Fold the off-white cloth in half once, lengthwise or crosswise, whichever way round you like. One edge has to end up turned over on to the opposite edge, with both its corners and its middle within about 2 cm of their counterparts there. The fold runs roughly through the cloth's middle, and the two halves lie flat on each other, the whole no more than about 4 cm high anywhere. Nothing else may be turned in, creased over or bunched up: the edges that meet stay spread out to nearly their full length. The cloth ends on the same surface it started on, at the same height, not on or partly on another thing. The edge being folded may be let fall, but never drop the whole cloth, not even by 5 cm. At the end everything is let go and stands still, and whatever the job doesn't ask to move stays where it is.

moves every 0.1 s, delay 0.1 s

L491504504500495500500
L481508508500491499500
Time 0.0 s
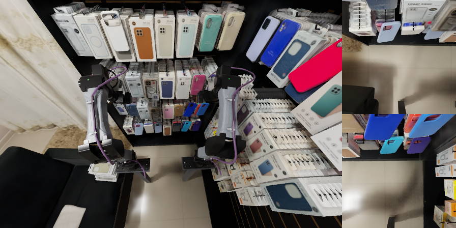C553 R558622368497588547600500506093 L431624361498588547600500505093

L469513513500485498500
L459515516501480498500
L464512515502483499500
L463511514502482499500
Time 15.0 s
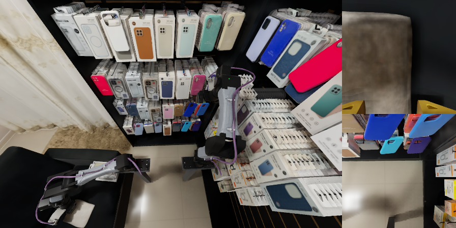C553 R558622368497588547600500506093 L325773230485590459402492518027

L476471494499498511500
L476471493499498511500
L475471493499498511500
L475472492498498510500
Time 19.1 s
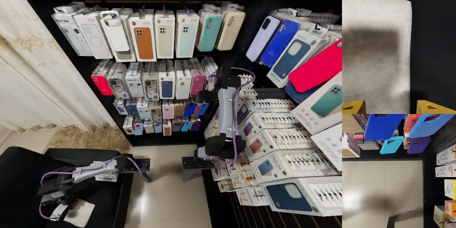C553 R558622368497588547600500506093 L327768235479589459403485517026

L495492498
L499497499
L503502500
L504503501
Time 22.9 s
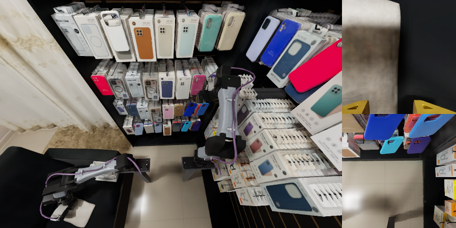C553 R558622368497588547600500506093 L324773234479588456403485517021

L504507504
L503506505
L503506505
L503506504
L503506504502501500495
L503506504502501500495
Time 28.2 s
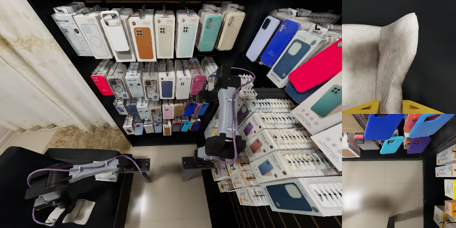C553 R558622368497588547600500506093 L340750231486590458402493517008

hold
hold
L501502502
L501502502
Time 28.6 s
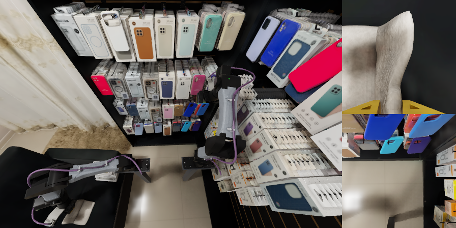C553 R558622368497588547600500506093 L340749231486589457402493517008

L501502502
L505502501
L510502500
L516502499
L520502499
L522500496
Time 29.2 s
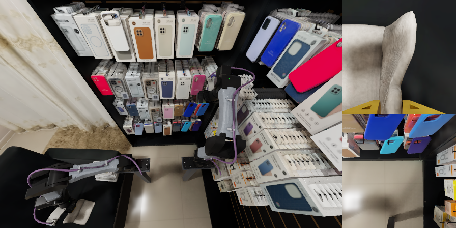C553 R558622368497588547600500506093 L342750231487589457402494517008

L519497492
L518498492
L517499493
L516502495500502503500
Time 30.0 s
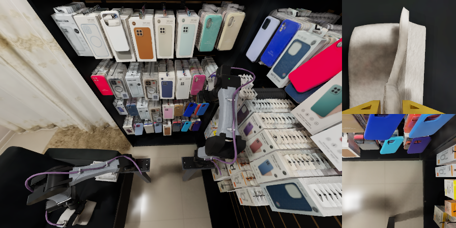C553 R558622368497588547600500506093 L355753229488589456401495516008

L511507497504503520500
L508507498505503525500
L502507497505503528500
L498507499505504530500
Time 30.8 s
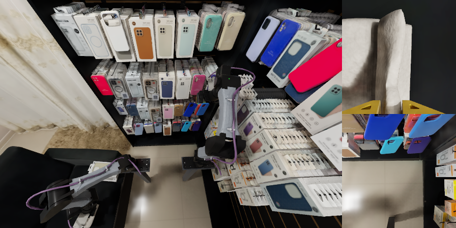C553 R558622368497588547600500506093 L364759225456580460411456511008

L499504509504505528500
L498500509504505525500
L498498509504505524500
L500499509504505523500
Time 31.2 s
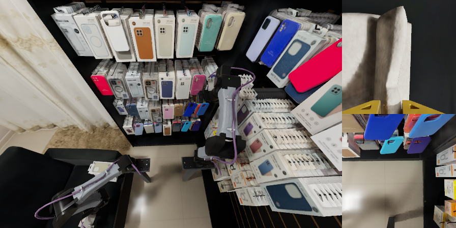C553 R558622368497588547600500506093 L365762225439570463422438510008

L502501509504505522500
L501500510504505518500
L499497510503505514500
L497495511502505510500
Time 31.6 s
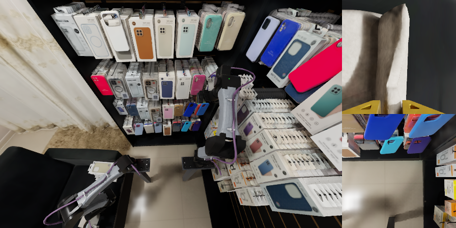C553 R558622368497588547600500506093 L366763224429561464433427508008

L498496511501504508500
L501499512502504506500
L502501513503504504500
L503502511503503503500
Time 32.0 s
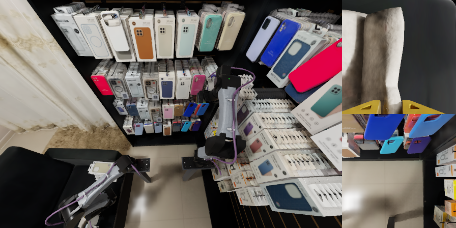C553 R558622368497588547600500506093 L364762224425557465437423510008

L502501508502502502500
L502500504
L501501503
L501500501
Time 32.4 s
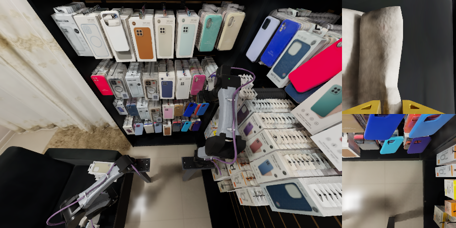C553 R558622368497588547600500506093 L364761226423555467440421510008

L502501501
L502501501
L502501500
hold
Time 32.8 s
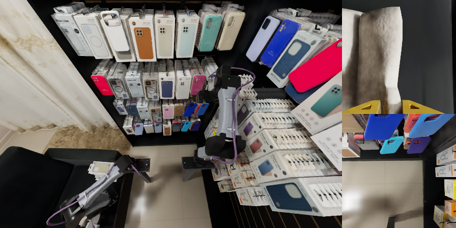C553 R558622368497588547600500506093 L364761226423555468440421510008

hold
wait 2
L504501499500500500514
L508501498500500500512
L513500498500500499521
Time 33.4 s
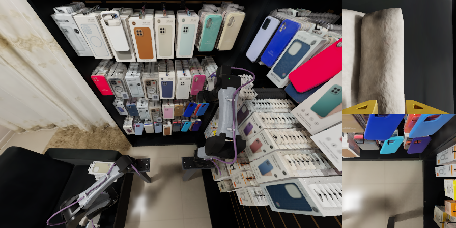C553 R558622368497588547600500506093 L365761226423555467440421509016

L516499499499501498514
L514492500498502499518
L511484499497503500511
L503472501495504494510
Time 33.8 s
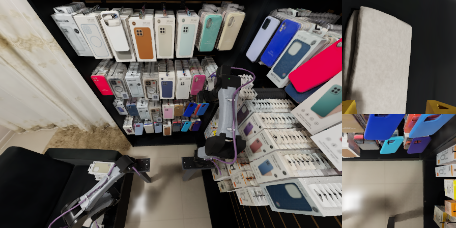C553 R558622368497588547600500506093 L372763226426558467437422504040

L494460501492505488505
L487452499490505483507
L486455499489503479505
L495465505491502475507
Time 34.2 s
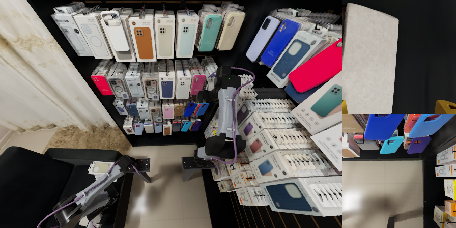C553 R558622368497588547600500506093 L372751228430564468431428509050

L504473509494500472500
L509476509495499470506
L510475509495499469500
L511486507496499475500
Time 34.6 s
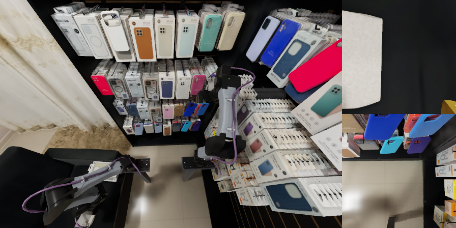C553 R558622368497588547600500506093 L370739231443574465418444514058

L514497505498499481500
L517508504499499486500
L513506503499499489500
L508502501498500493500
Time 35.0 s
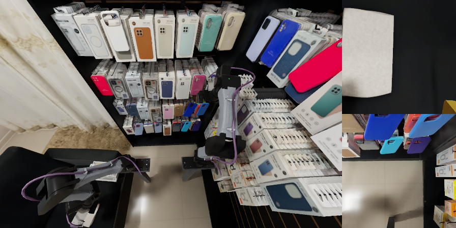C553 R558622368497588547600500506093 L371736233453581464412455515059

L505500500498500494500
L503498499498501496500
L500497499498501498500
L497495499
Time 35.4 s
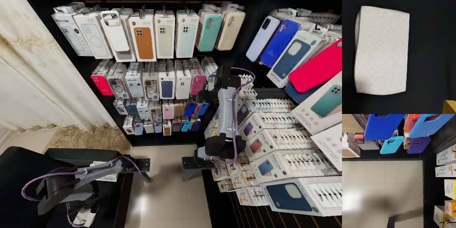C553 R558622368497588547600500506093 L374738233459583463409461514059

L496495499
L496497499
L498498500
hold
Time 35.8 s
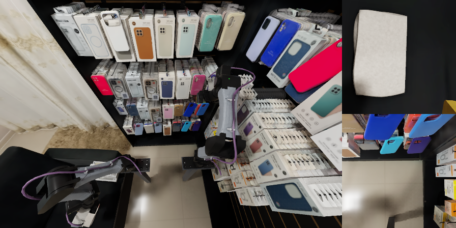C553 R558622368497588547600500506093 L374737233458583462409461515059

hold
hold
hold
hold
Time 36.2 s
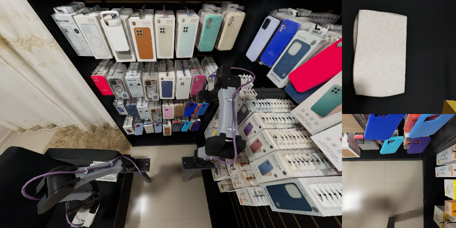C553 R558622368497588547600500506093 L373737233458583462409461515059

hold
hold
hold
hold
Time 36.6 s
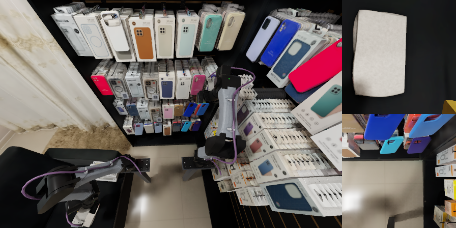C553 R558622368497588547600500506093 L373737233458583462409461515059

hold
hold
hold
hold
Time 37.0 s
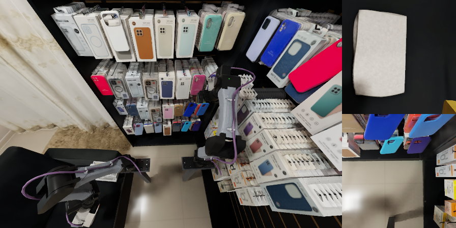C553 R558622368497588547600500506093 L373737233458583462409461515059

done
